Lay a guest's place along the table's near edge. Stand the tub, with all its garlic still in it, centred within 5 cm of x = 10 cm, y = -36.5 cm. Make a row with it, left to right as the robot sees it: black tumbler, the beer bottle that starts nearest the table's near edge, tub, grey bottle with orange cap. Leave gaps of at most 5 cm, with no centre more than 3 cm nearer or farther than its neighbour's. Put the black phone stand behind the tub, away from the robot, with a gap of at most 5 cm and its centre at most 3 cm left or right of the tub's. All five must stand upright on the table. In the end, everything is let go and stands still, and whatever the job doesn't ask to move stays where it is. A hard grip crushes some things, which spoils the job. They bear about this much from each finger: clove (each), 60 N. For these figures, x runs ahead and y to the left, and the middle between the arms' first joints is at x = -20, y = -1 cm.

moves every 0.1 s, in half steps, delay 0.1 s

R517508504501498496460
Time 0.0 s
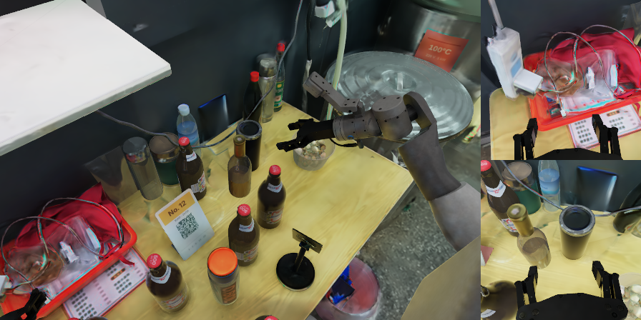C550 R528642395427557537547503588073e617633308 L398645294459558570586499551073e481623193

R535518509503496490460
R564536518504494480464
R582548521507492474483
R591564529506492471494
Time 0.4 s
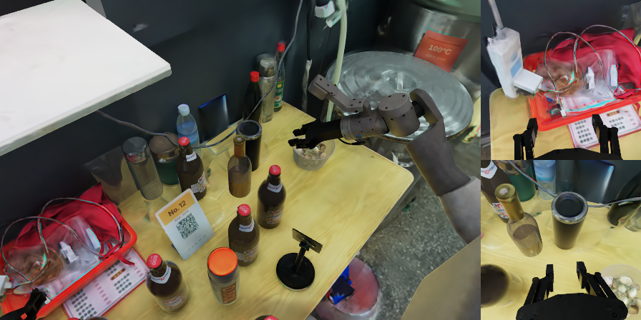C550 R537646397431563536543496590029e623630310 L398645294459558570586499551073e481623193

R590576527503490469500
R570578526501492474500
R549572523500496482500
R524562515499498489500
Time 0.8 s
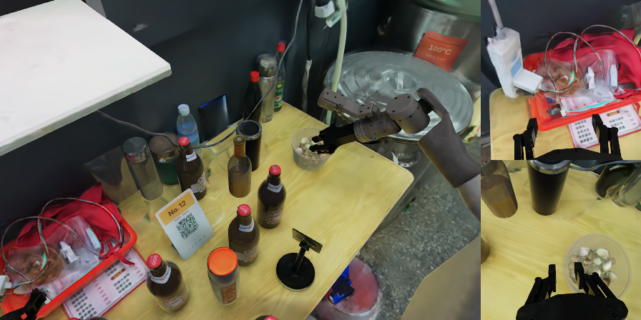C550 R552660403441574534536486592026e633625314 L398645294459558570586499551073e481623193

R508550512
R499526507
R499508502
hold
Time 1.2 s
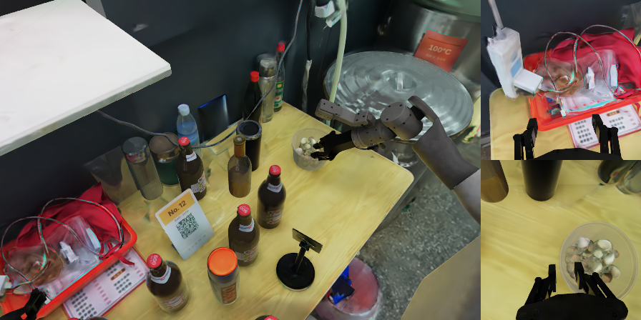C550 R554668405444576533535485593026e632625314 L398645294459558570586499551073e481623193

hold
R493524502
R488546505
R486560507
R485558511
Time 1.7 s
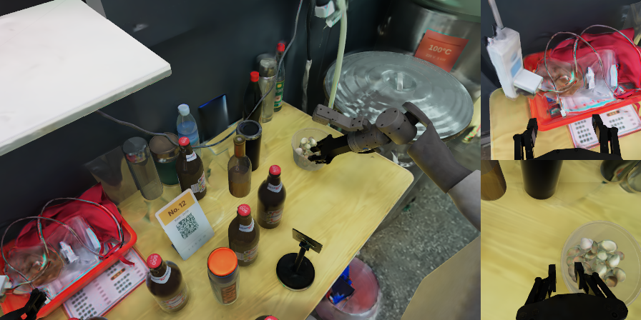C550 R552674406444576534534484593026e630626314 L398645294459558570586499551073e481623193

R487546510
R491532508
R495514506500500500475
R499504502500500500475
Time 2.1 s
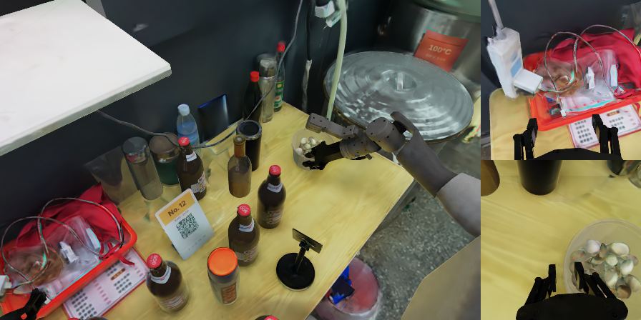C550 R550682407444576533535485593020e627627315 L398645294459558570586499551073e481623193

R499500502500500500486
hold
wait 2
R500492500
R500480500
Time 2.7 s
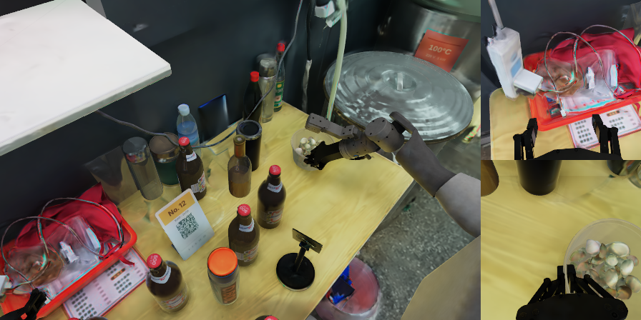C550 R550682407444576533535485593005e627627315 L398645294459558570586499551073e481623193

R500466500
R500458503
R499472502
R499486502
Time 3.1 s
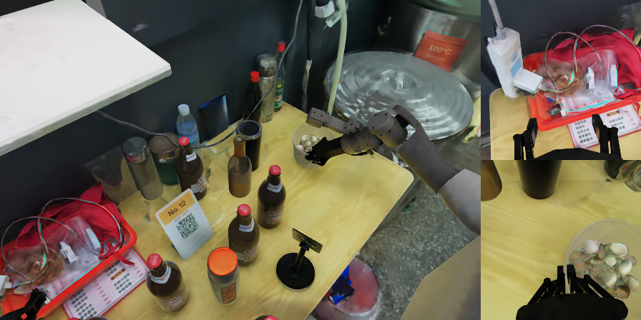C550 R550677407444576533535485593005e628627316 L398645294459558570586499551073e481623193

R500496500
R500496500
R500496500
R500494500
R499496502
hold
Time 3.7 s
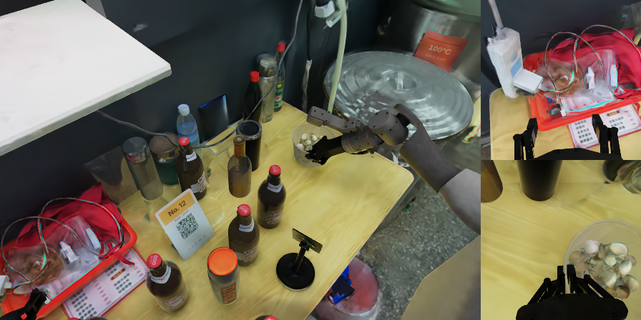C550 R550676407444576533535485593005e628626316 L398645294459558570586499551073e481623193

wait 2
R508496478500496500496
R516492453500492500496
R532492414501486498496
R542492386500482500496
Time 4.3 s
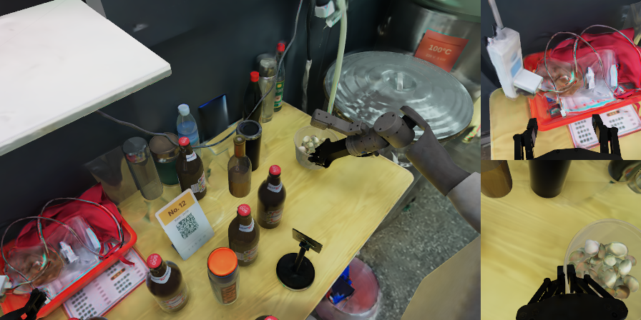C550 R552674401442576531531484594005e632625311 L398645294459558570586499551073e481623193

R551500367498480499496
R552506366500482497496
R547510372498484499496
R545510380498486499496
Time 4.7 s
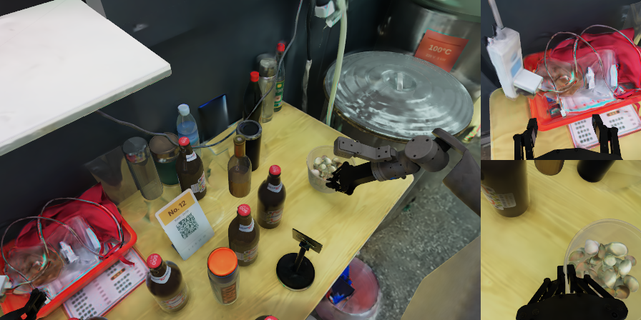C550 R561673376439575524517484597005e644619293 L398645294459558570586499551073e481623193

R537508408498488499496
R529508430498492499496
R516506463
R506504487
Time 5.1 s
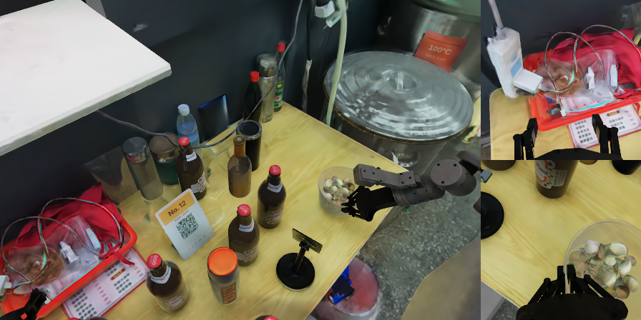C550 R567675359437576518510484598005e650612279 L398645294459558570586499551073e481623193

hold
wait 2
R500514500
R501528498
R501534498
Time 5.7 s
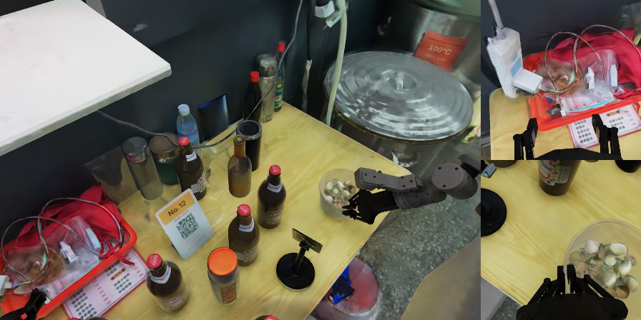C550 R567676358437576518509484598005e650611278 L398645294459558570586499551073e481623193

R500530500
R500522500
R500518500
R500510500498500499521
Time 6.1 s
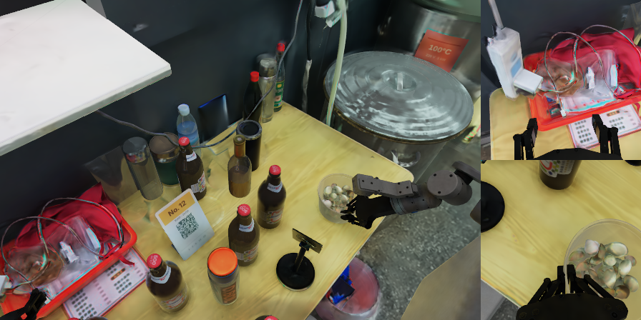C550 R567681358437575518509484598005e649612278 L398645294459558570586499551073e481623193

R501508498498500499521
R501504498498500499516
R501504498
R503504500
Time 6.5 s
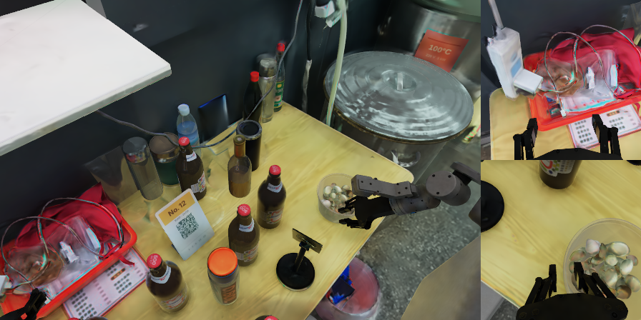C550 R567682358437576518509484598024e649613279 L398645294459558570586499551073e481623193

R500504500
R500504500
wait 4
R510476495
R516454490
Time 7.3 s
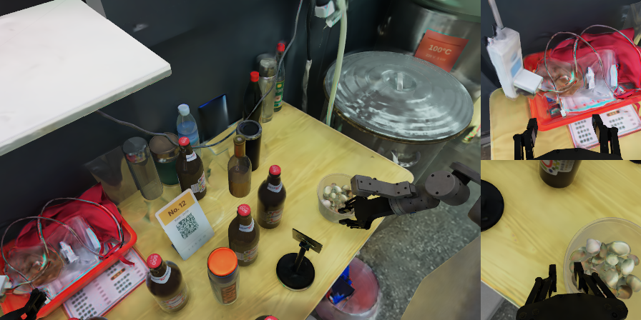C550 R568681358438576518509485598024e649612278 L398645294459558570586499551073e481623193

R520422477503498508540
R520404462505494515540
R511404441511488528536
R499410428514484539517
